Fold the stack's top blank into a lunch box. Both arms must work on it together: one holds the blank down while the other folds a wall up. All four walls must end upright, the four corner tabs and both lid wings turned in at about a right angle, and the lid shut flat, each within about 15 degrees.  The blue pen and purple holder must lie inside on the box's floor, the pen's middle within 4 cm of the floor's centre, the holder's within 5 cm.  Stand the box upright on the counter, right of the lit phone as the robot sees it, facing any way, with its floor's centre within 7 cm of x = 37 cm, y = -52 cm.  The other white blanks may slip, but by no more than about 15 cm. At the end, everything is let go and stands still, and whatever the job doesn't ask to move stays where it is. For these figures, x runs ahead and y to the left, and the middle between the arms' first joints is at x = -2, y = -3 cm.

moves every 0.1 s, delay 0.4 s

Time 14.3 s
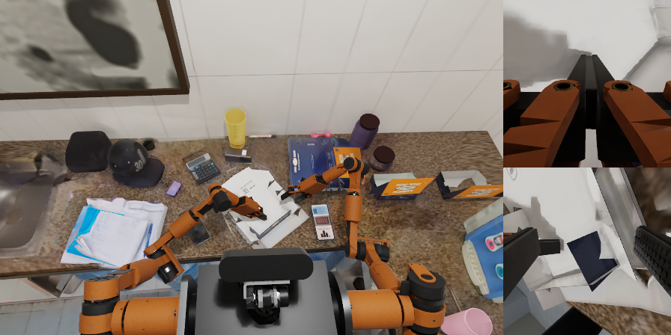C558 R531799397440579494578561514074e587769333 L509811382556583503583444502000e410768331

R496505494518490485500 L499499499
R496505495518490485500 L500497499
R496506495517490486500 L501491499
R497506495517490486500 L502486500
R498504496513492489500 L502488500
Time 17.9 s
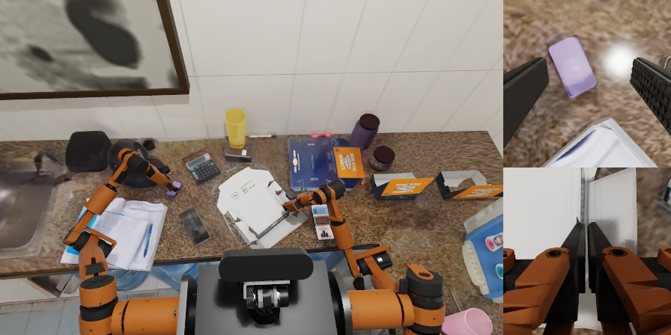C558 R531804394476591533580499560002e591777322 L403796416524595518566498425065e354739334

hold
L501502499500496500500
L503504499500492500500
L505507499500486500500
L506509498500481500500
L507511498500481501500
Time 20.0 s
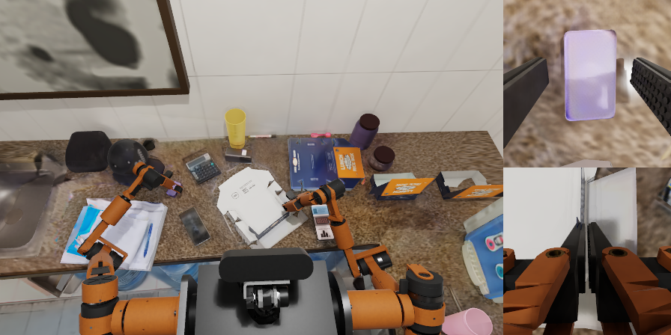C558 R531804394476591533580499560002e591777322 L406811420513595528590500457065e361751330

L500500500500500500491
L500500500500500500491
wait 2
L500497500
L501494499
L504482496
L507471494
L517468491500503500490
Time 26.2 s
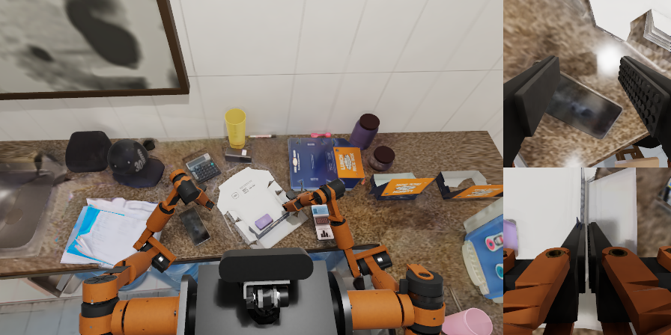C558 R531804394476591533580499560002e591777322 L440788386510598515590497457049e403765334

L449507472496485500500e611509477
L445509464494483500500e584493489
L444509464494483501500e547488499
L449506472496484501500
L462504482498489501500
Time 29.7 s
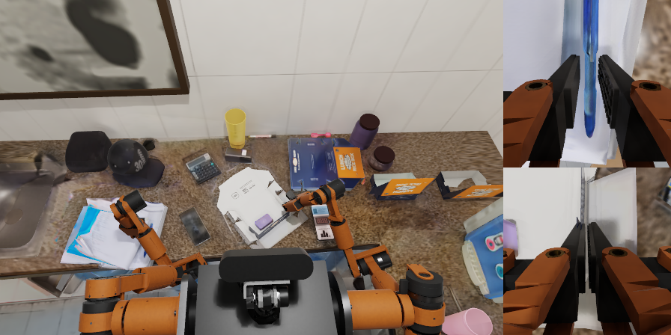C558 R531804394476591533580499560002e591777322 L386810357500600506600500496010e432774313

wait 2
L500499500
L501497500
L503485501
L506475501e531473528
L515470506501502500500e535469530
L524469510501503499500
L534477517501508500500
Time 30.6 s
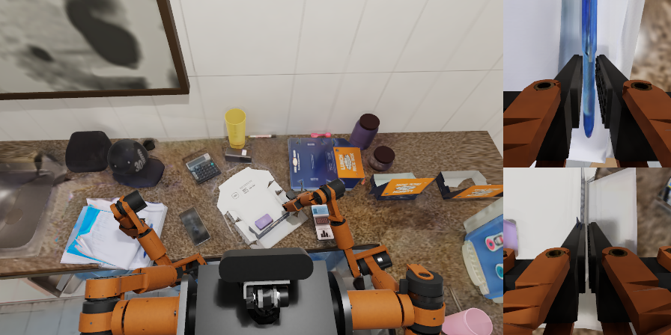C558 R531804394476591533580499560002e591777322 L386808357500600505600500496010e433772315

L543485522501511501500
L549491524500514500500
L550493526500515500500
L551493527500515500500
L551493526500515500500
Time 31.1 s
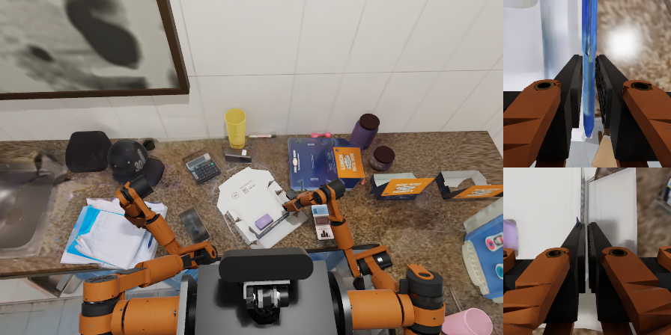C558 R531804394476591533580499560002e591777322 L400794365500600506599501486010e440765324

L552494525500515500500
L552494524500514500500
L552495521500513500500e496493513
L554496517500513500490
L555498511500513500490
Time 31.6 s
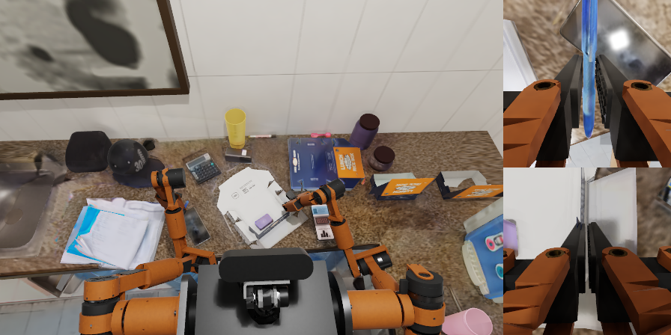C558 R531804394476591533580499560002e591777322 L426791379502600505592500461010e440764326

L556499508500512500490e499492512
L556501503500512500490e498492512
L557502499500511500490
L557502497500510500490
L558502496500510500490e500484517
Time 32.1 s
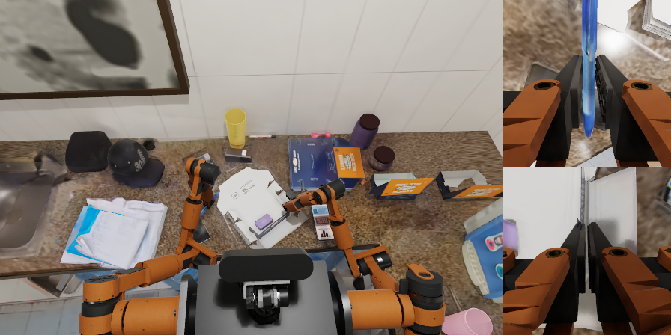C558 R531804394476591533580499560002e591777322 L456790388503600504581500441010e440760332

L558503496501510500490e499479521
L557503497501511500490
L551507498500510500490
L545510499500507501490e503471522
L529519500500505501490e500482514
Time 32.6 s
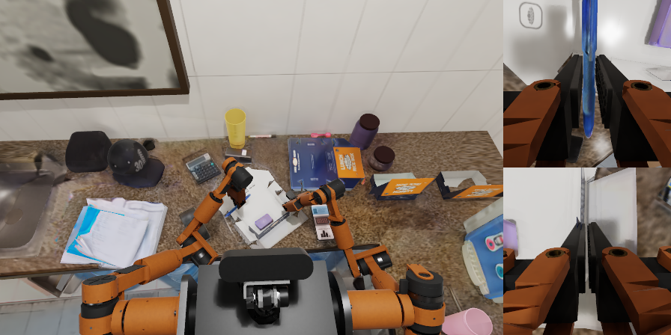C558 R531804394476591533580499560002e591777322 L486791388504600504569500427010e442753339

L516526502500503500490
L508530502
L505530501
L504522499
L504515496e498503499
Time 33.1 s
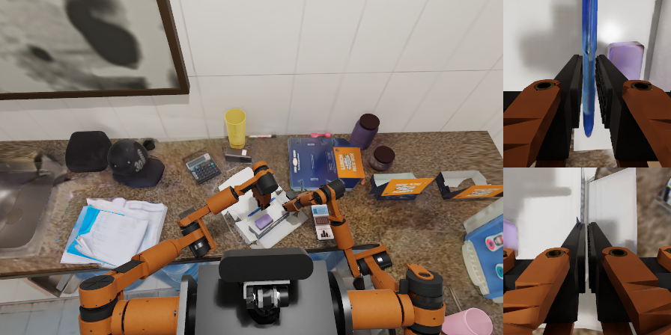C558 R531804394476591533580499560002e591777322 L506799389504600503560500420010e443743346

L504508495e497501500
L503504495
L501501497
L500500499
hold
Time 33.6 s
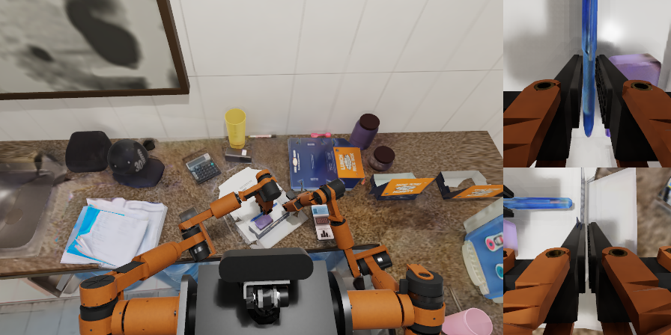C558 R531804394476591533580499560002e591777322 L509809388504600504559500419010e443746345

hold
L500500501500500500514
L500500501500500500507
L500500500500500500506
hold
hold
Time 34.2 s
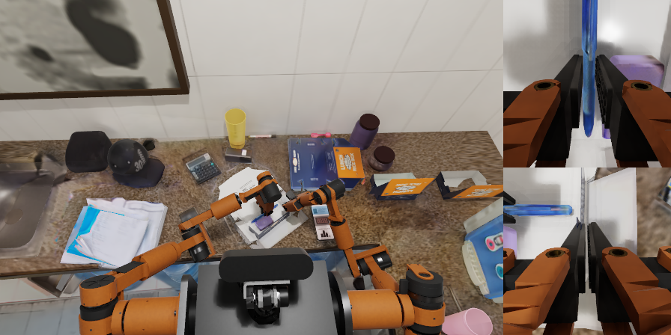C558 R531804394476591533580499560002e591777322 L509810387504600503559500419011e443746344

hold
L500491500
L500482500
L498468500502502497500
L496458500503503494500
R500496500 L488459502505505488500
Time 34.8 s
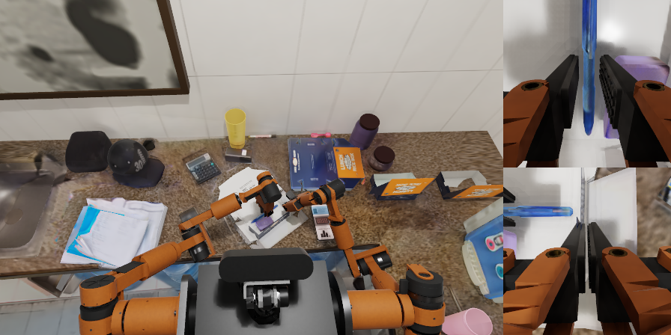C558 R531804394476591533580499560002e591777322 L508809387504600503559500419018e442746345

R500491500 L480463504507508483500
R503484498500503500498 L467473509508509481500e431524500
R506479497500506500498 L458480513508509480500e423525494
R512481494500511501498 L450487517508508480500
R518484492500515501498 L447490518507508481500
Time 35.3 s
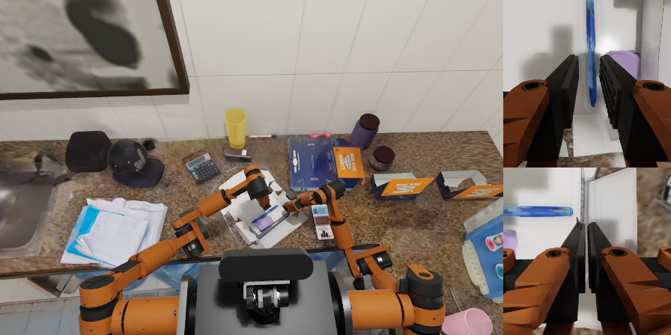C558 R532804393477592532580499560002e591776323 L505789388522597511552498415018e429749345

R522487490500518500498 L446492519507508481500
R523487489500519500498 L447492519507508481500
R519486489500516500498 L456500519506507482500
R515485492500514500498 L466506519505506484500
R509486496500508500498 L483517518504504487500
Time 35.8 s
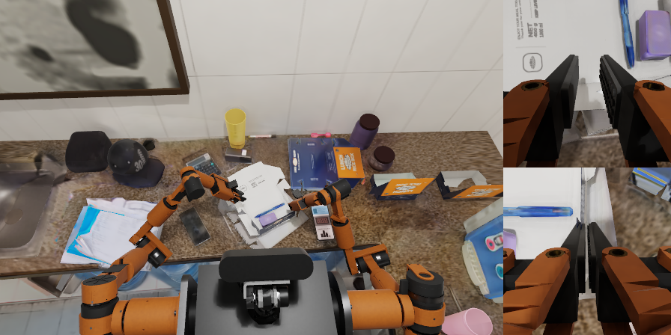C558 R539794390484591537591499541002e589775324 L480781396557580518534497406018e395760337

R504488499500503500498 L497525518503503490500
R501494500 L508523513501502493500
R500498500 L515515510500501496500
L515507506
L511502503
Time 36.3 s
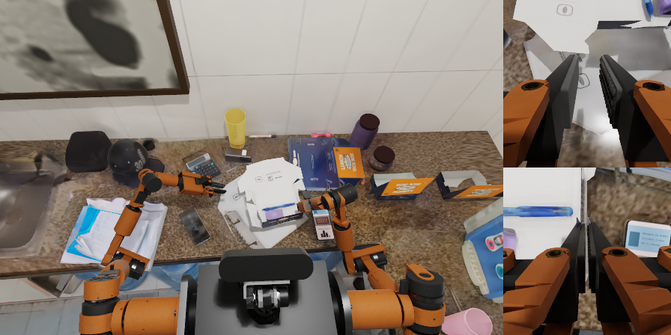C558 R547788387492592539598499522002e586775325 L466787405578561518522501402018e378765324

L506500501
hold
hold
hold
L502503500500500500540
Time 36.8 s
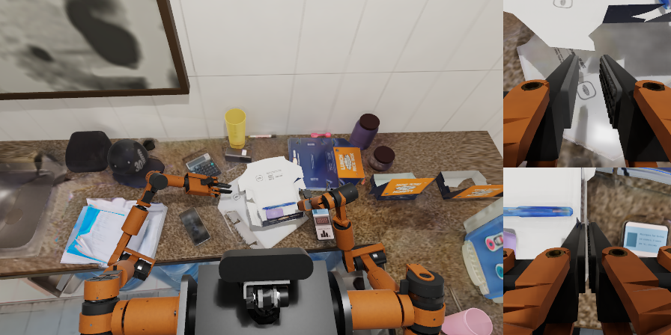C558 R547787387492592539598499521002e586774326 L472791408580558517521500402018e382767324

L504507500500500500540
L509512500500499500540
L512516501500499500526
L513517500500499500514
L513516501500499500506
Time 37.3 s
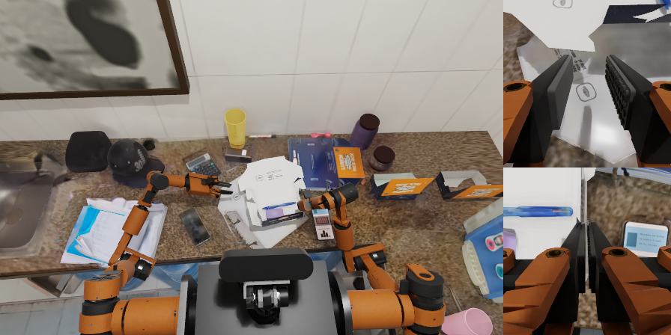C558 R547787387492592539598499521002e586774326 L473792408580557517521500402047e383767324

L516510501
L518504502
L519496503
L519489504
L519484504
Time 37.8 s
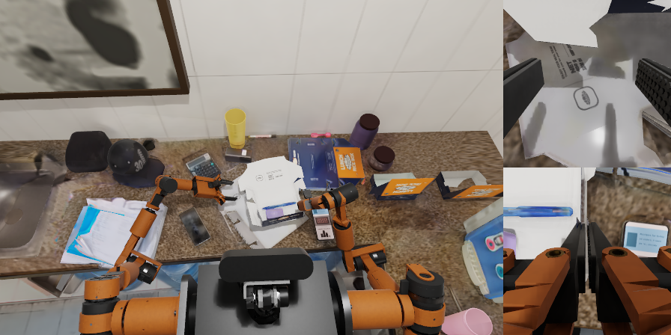C558 R547787387492592539598499521002e586774326 L479799409580558518522500403071e388769324

L517482503
L516483503
L515484503
L513488503
L512492503
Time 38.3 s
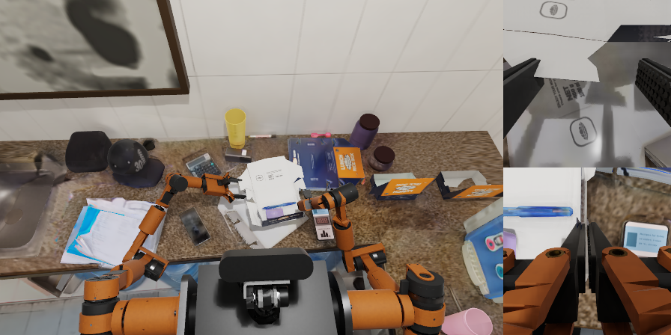C558 R547787387492592539598499521002e586774326 L489795411580558518523499403071e394768327

L509496502e510500501
L506498501e507501499
L499504500
L494509500
L492520501
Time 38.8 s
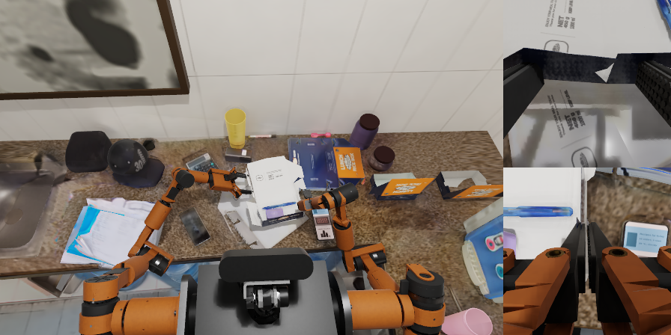C558 R547787387492592539598499521002e586774326 L495789412580557518523500403071e398767331

L493529503
L500530504
L507527505
L514514506
L519502506
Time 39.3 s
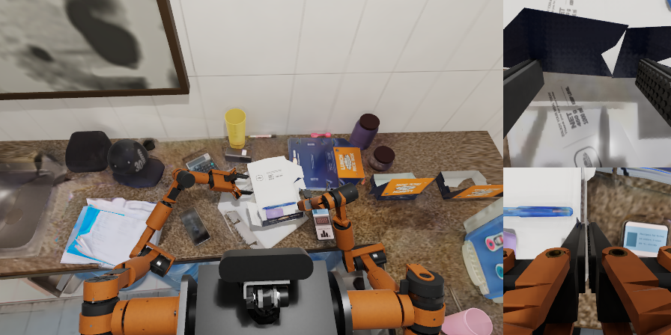C558 R547787387492592539598499521002e586774326 L494796413580557518522500403071e400767330

L514489502
L507480499
L504478492
L504477487
L503483485
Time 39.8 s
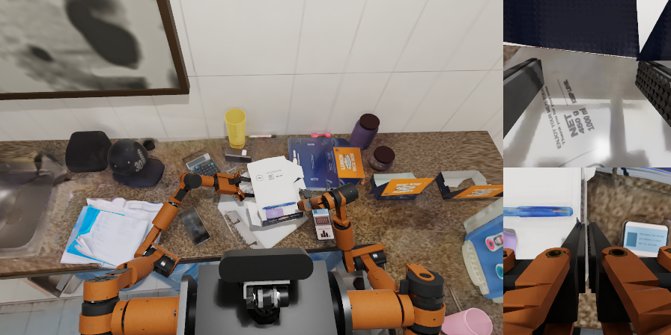C558 R547787387492592539598499521002e586774326 L499802416580558518523500403071e403768330

L503488484
L502494487e503507491
L501498492e504506492
L501499496
hold
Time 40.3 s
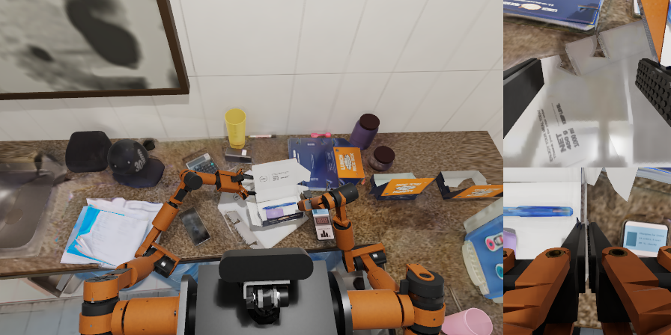C558 R547787387492592539598499521002e586774326 L502790410580557519523500403071e404768330

hold
hold
hold
L492500498500500500460
L484500497500500500460
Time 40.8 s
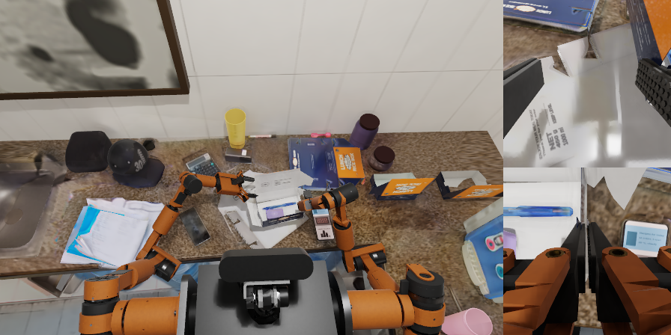C558 R547788386492592539598499521002e586774326 L502790408580557519523500403071e404770327

L472500494500499500468
L463498491500500500488
L468499482
L477500474
L490502462
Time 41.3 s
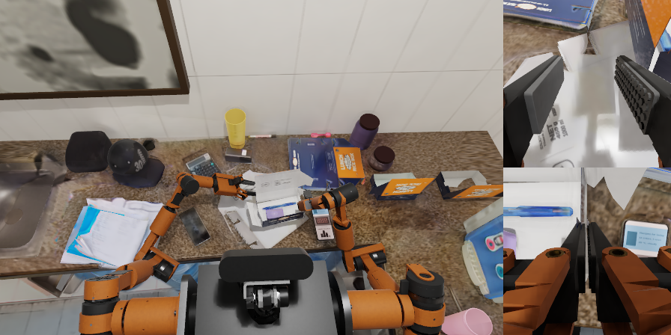C558 R547788386492592539598499521002e586774326 L496789407580557519523500403026e400771325

L501501455
L507502457
L510501462e508515470
L516499477e514510483
L521497489
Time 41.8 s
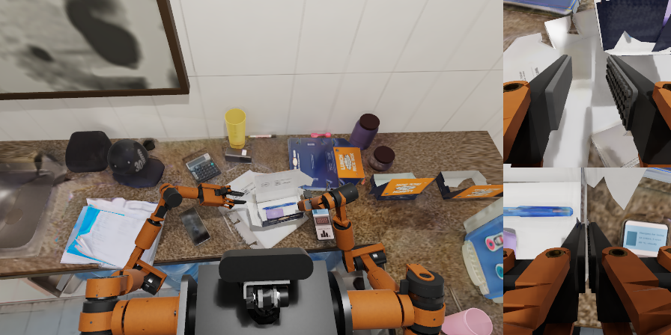C558 R547788386492592539598499521002e586774326 L487789391580557519523500403029e393776314

L521496497
L520496501
L516497502
L512497502
L508498502
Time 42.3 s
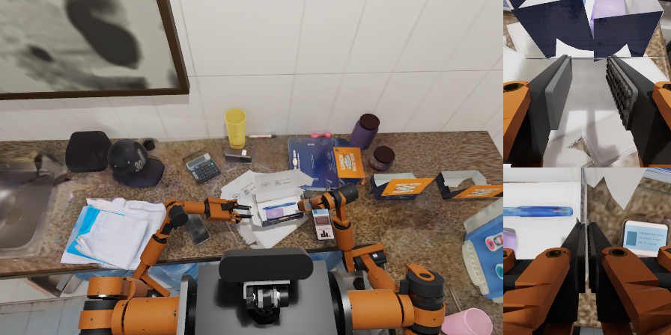C558 R547788386492592539598499521002e586774326 L496788380580557518523500403029e398780306

L506499502
L503499501
hold
hold
hold
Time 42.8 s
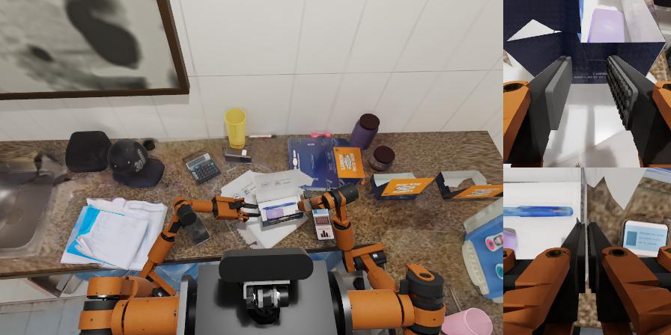C558 R547788386492592539598499521002e586774326 L501788381580558518522500403029e403780308

L495497501500500500540
L489494502500500500540
R510500497500501500498 L481489504500500499533
R520501495500503500498 L474485505500500500513
R538502490500505500498 L470484506
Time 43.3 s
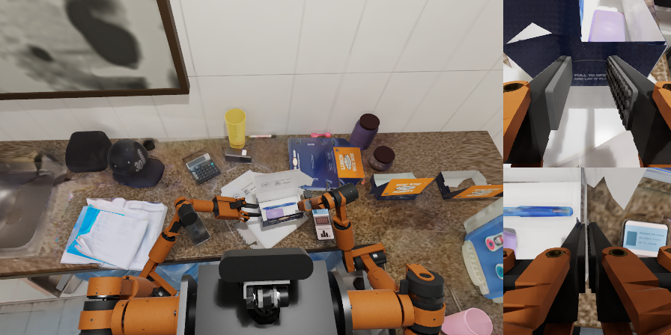C558 R547788386492592539598499521002e587774325 L501787381580557518523500403040e402780309

R551502486500506500498 L470483507
R558503485500507500498 L475486505
R559504485500507500498 L481489504
R560504485500507499498 L490495502
R560503484500507499498 L496498501
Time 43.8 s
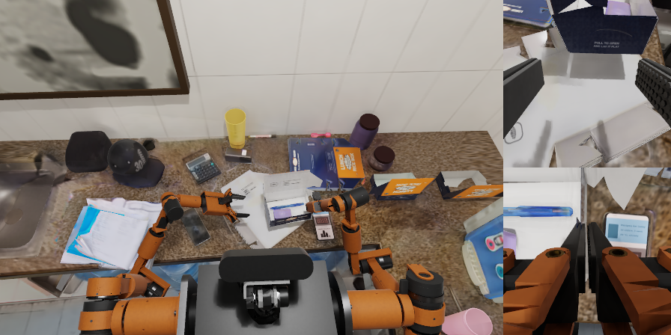C558 R561787384494591540599500515002e595776322 L488780383580557518523500403071e395777312

R560503484499507500498
R560503484499507500498e562491472
R560503484500507500498e566488466
R562503484500506499498
R559504484500507499498
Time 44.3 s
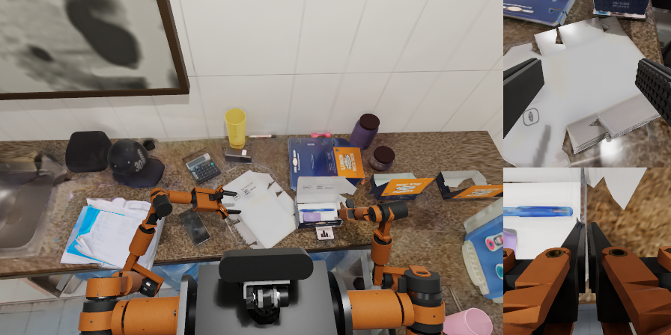C558 R592789377499592540600500502002e616777310 L483777384580557518523500403071e390775314

R557505484500506500498
R549512487500505500498
R542518489499504500498
R529525493
R521529496500502500498
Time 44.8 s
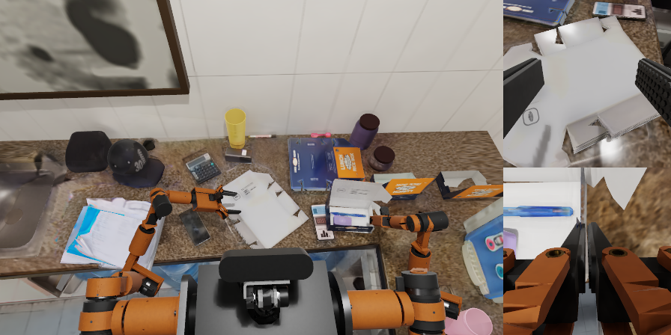C558 R622790370504591540600500491002e638774293 L483777384580557518523500403071e390775314

R511524497e502498475
R505518498e503497484
R502512500
R500507500 Le494499499
R500503500 Le494499499
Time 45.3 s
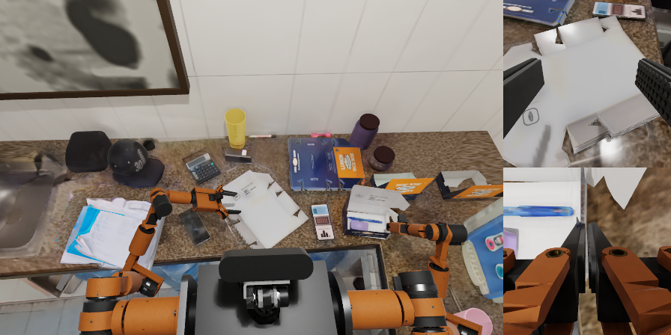C558 R637803368505592540599500486002e643772276 L483777384580557518523500403071e390775314

hold
hold
hold
R500500500500500500516
R500500500500500500516
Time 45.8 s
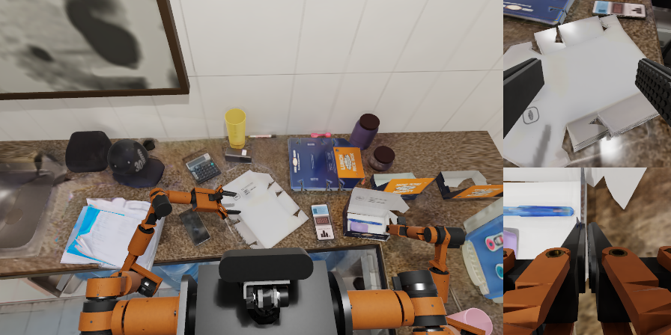C558 R638805368506591540599500486002e644772272 L483777384580558518523500403071e389775314

R500500500500500500514
hold
hold
hold
hold
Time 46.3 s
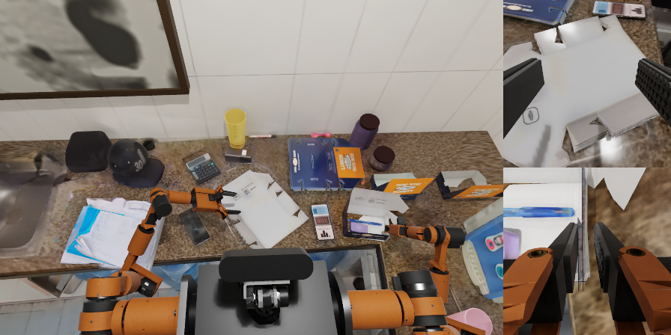C558 R638805368506591540599500486016e644772272 L483777384580558518523500403071e389775314

R500497499
R500495499
R501483496
R501472493499501500500
R511474492497507501500
R519480492495513503500
R528490491492519504500
R534499491491522505500e513490521
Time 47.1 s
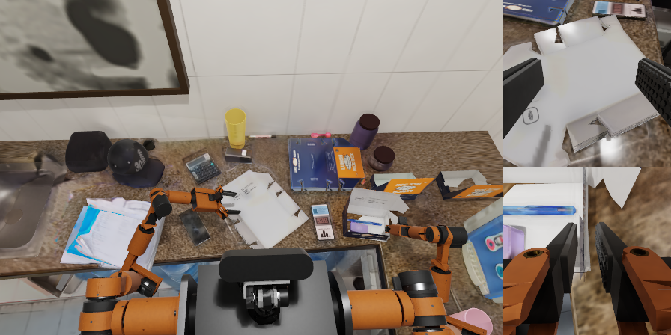C558 R637799366505592539599500485016e646770275 L483777384580558518523500403071e388775314

R536502491491523505500e512490518
R536502491490523505500
R535504497490522505500
R534505501491522506500
R533509516492522507500
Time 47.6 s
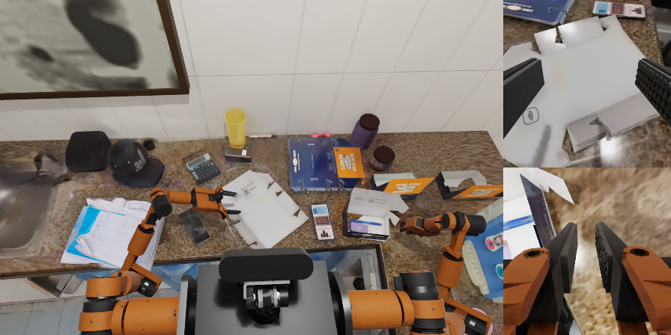C558 R652795362509597523588503452016e651766288 L483777384580558518523500403071e388775314

R532512529492521508500
R518512537494517508500
R505512540495513508500
R485510538496507507500
R470507536497503507500
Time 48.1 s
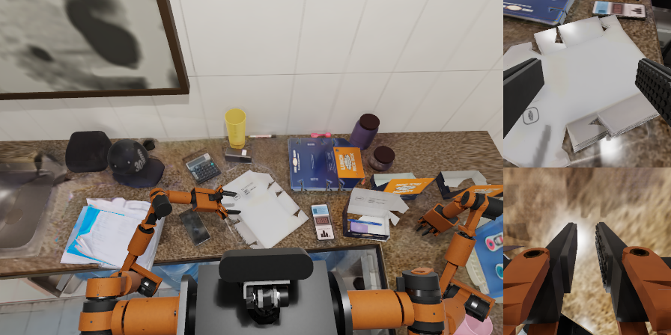C558 R670800367502600501561500421016e653761303 L483777384580558518523500403071e388775314

R464505528497502506500
R465505521498502505500
R470503511499505503500
R475502501499509502500
R483501492499515501500
